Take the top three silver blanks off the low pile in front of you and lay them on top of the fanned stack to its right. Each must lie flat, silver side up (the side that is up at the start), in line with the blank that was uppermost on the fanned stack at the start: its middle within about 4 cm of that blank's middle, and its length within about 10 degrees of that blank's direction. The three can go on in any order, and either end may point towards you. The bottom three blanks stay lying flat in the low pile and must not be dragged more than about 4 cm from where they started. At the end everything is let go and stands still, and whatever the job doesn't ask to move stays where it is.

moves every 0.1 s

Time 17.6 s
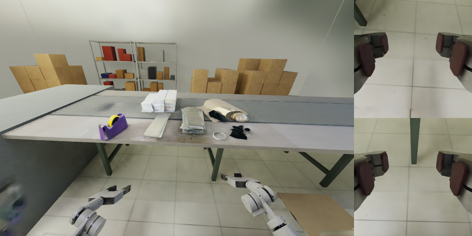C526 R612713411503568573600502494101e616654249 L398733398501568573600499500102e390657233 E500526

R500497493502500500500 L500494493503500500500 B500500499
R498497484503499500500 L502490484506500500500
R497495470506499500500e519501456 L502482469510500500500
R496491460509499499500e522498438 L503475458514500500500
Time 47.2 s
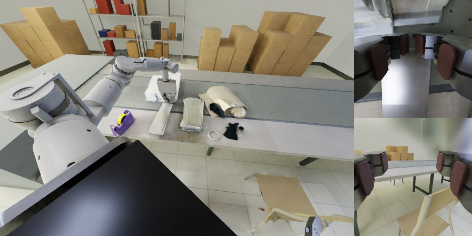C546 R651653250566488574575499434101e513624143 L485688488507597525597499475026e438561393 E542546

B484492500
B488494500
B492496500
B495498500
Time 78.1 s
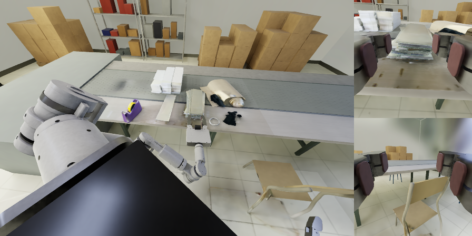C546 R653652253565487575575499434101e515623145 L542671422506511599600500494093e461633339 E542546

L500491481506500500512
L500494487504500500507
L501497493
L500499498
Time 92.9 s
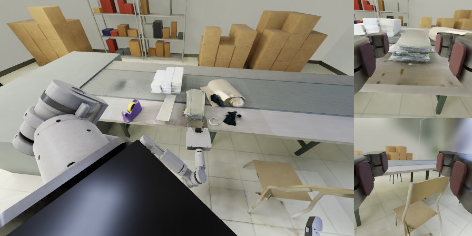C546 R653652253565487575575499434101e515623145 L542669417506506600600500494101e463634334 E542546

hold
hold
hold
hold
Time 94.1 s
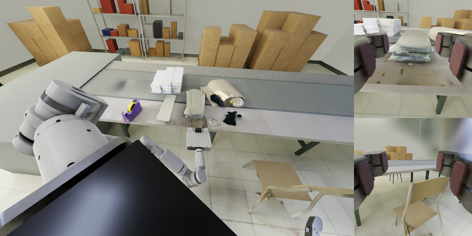C546 R653652253565487575575499434101e515623145 L542669417506506600600500494102e463634334 E542546

hold
hold
hold
hold
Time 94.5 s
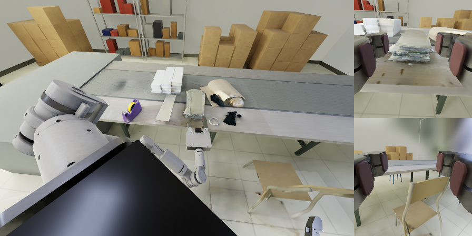C546 R653652253565487575575499434101e515623145 L542669417506506600600500494102e463634334 E542546

hold
hold
hold
hold
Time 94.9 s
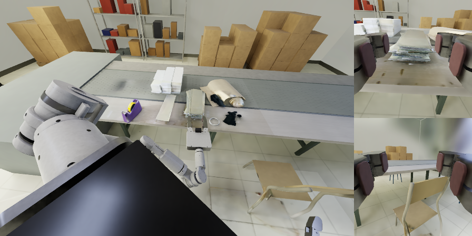C546 R653652253565487575575499434101e515623145 L542669417506506600600500494101e463634334 E542546

hold
hold
hold
hold
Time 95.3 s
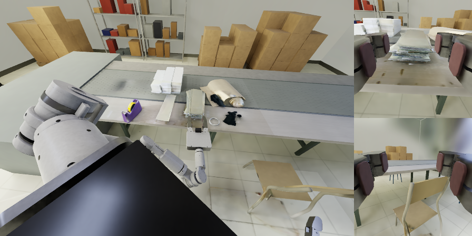C546 R653652253565487575575499434101e515623145 L542669417506506600600500494101e463634334 E542546

hold
hold
hold
hold
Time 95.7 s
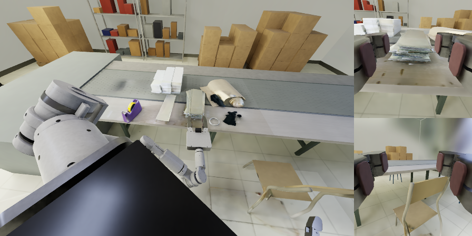C546 R653652253565487575575499434101e515623145 L542669417506506600600500494101e463634334 E542546

hold
hold
hold
hold
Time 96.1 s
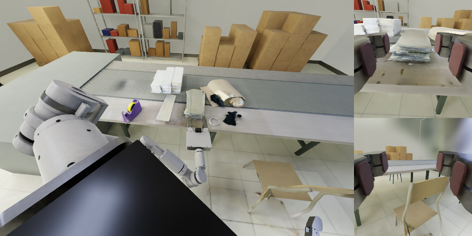C546 R653652253565487575575499434101e515623145 L542669417506506600600500494100e463634334 E542546

hold
hold
hold
hold
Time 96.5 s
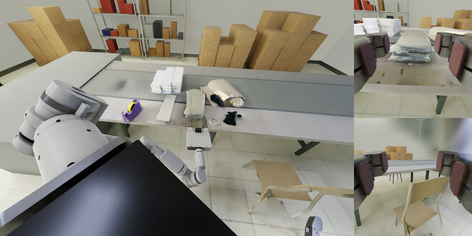C546 R653652253565487575575499434101e515623145 L542669417506506600600500494100e463634334 E542546

hold
hold
hold
hold
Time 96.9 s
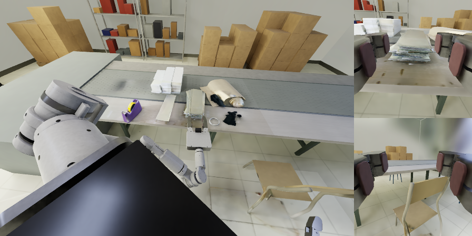C546 R653652253565487575575499434101e515623145 L542669417506506600600500494100e463634334 E542546

hold
hold
hold
hold
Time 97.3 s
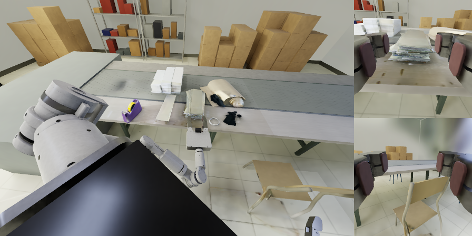C546 R653652253565487575575499434101e515623145 L542669417506506600600500494100e463634334 E542546

hold
hold
hold
hold
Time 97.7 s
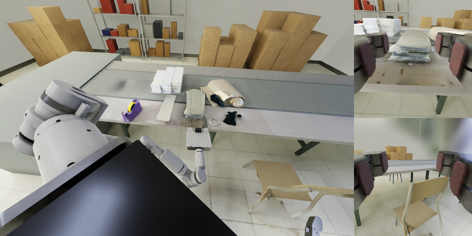C546 R653652253565487575575499434101e515623145 L542669417506506600600500494102e463634334 E542546

done
